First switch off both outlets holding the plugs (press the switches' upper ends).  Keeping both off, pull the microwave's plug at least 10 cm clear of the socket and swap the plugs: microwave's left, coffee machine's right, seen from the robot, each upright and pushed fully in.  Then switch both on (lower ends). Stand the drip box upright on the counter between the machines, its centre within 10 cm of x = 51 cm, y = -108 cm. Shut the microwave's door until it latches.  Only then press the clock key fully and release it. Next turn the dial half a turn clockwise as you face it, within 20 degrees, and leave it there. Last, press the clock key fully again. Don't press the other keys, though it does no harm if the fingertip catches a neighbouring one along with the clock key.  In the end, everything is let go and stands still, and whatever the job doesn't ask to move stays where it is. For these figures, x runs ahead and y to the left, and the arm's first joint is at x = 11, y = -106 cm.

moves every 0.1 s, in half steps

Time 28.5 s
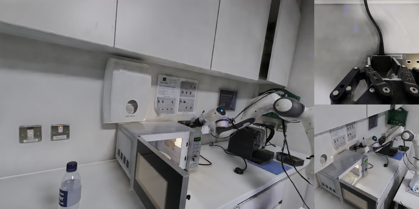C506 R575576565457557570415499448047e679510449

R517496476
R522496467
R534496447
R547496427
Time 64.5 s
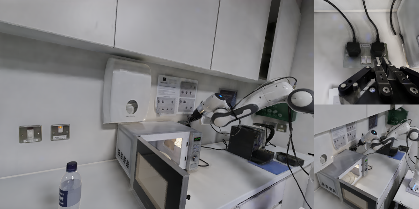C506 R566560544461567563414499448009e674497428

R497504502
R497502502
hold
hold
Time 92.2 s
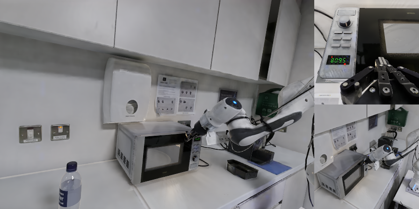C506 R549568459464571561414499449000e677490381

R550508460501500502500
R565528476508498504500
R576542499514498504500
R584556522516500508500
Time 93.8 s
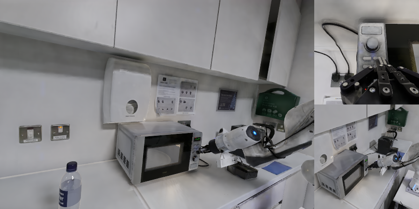C506 R569587466458559570414500449000e666503355

R508494504
R505494503
R503496500
hold
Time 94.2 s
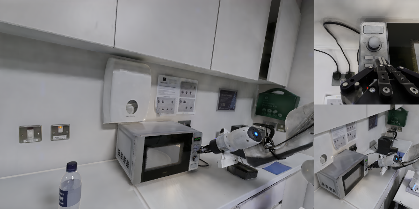C506 R570586466458557570414501449000e665504353

hold
hold
hold
hold
hold
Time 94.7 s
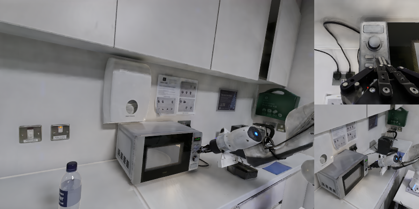C506 R570586466458557571414500449000e665504353

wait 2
R495502504
R492504509
R488504514
R485504520
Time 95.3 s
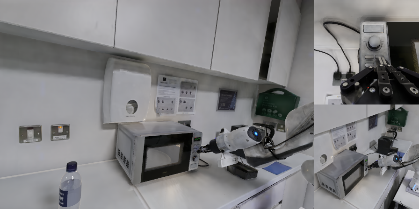C506 R570586466458557571414500449000e665504353

R480504523
R479502525
R476500524
R476500524
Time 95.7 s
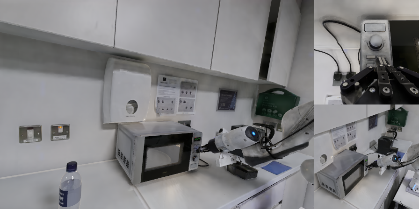C506 R569587469458557571414499450000e663505354

R477500519
R480500513
R482500509
R485500507
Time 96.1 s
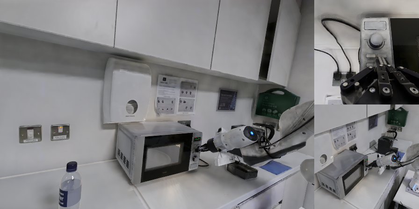C506 R568586471458557571413500450000e661505355

R485500507
R487502506
R487502506
R491500505
R494498505
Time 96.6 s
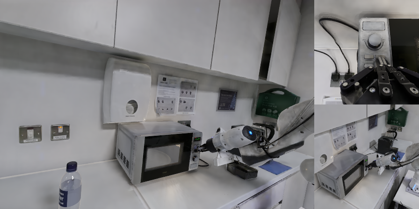C506 R567587471458558570414500449000e660504357

R497496505
R497496505
R498494507
R498494507
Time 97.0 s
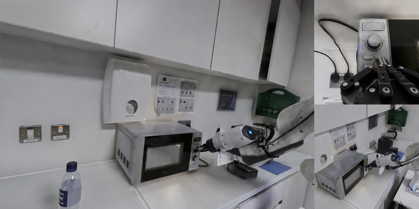C506 R567587470458558570414500448000e661504357

R498494507
R498494507
R498494507
R498494507
R508492491
R517490476
R527488460
R537488447
R539496456
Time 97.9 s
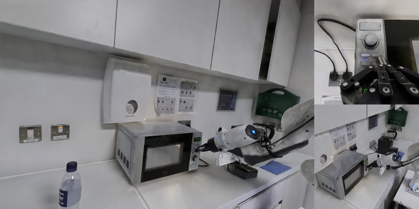C506 R567585466456558569415499447000e664503356

R536500471
R530502486503506498500
R527500496503506498500
R526500497504506499500
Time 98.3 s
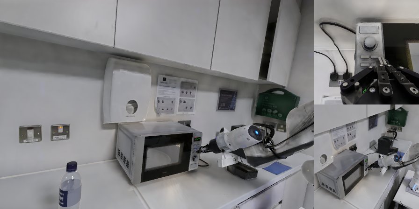C506 R568586464456558568415498447000e667502354

R525498496504506499500
R522498495
R515496496
R509494498
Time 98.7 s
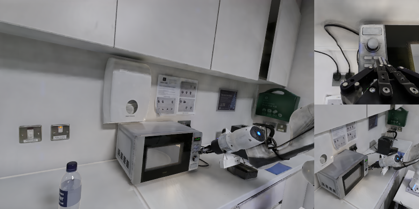C506 R571586463458558570414500448000e669503353

R503496500
hold
hold
hold
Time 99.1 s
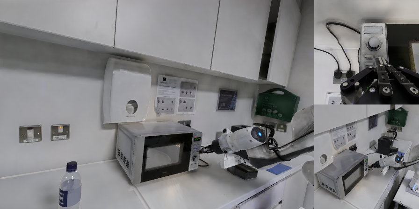C506 R572585463458557571414501449000e669504351

hold
hold
hold
hold
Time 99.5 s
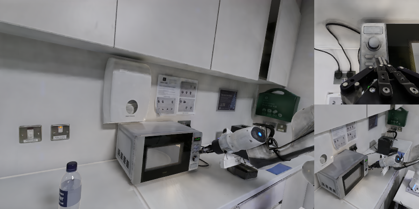C506 R572585463458557571414500449000e669504351

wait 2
R497506500499496496500e499496508
R500512497503492488500e497494510
R503524495510484474500e497494510
R509536493518474458500e496494511
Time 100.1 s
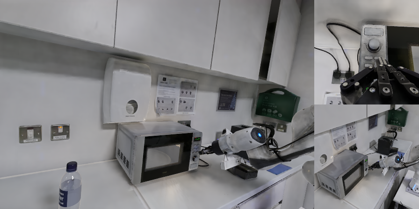C506 R572587462459557571416506447000e669504351

R514546492525464442500e493494513
R516550495532456428500e491494515
R519552495538446416500e491492517
R520550497543440407500e489492519
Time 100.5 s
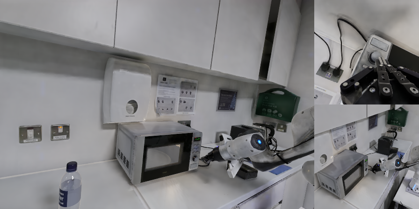C506 R576595461465559573437543435000e668505351

R521548501547432399500e489490522
R519542505552428392500e489488524
R519536511556424387500e487488526
R514526514557422386500e488488527
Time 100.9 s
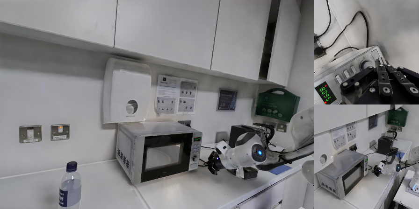C506 R581603461471556578495580441000e667505351

R508516517559420384500e488488527
R501508520561420385500e488488527
R492500519563420386500e488488527
R482494519562422392500e490488529
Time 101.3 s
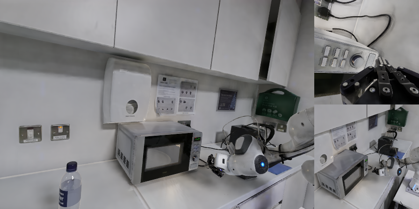C506 R584605463470546583560577479000e665505352

R474488516560426396500e491488527
R467484513559430404500e491486527
R461482508557436411500e493486526
R458484505553442422500e493486526
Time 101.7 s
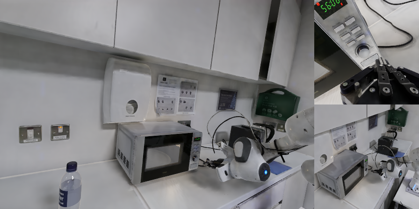C506 R581602465461536585589539524000e664505353

R458486502546448433500e493486526
R462488500539456443500e496486527
R467490501531466455500e497486525
R474494500519476469500e497486525
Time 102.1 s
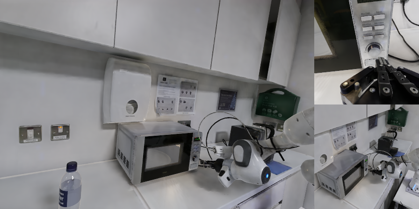C506 R576600465453531583588508547000e663505353

R481498502511484481500e499486524
R487500503504490489500
R491500505502494493500
R492502503501494494500
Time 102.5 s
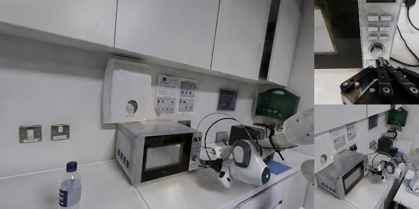C506 R575600465452530582587502550000e663505354

R492502503499494496500
R494502502
R497502502
hold
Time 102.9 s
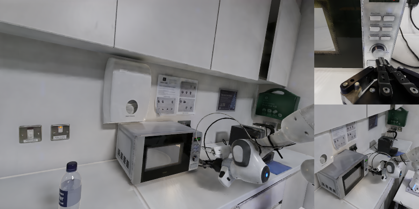C506 R574600465450531581585500552000e663503356

hold
hold
hold
hold
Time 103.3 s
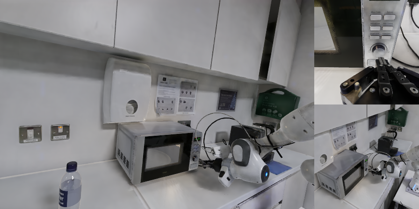C506 R574601465450532581585501552000e663503357

hold
R503496500502502499540
R503496500502502499540
R502498499500502500540
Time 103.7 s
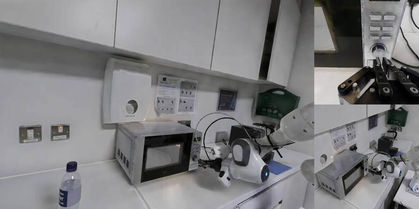C506 R574600465450532581585500552015e663503358

R502498499500502500535
R500498497500502500527
R500498497500502500518
R500500497500502500510
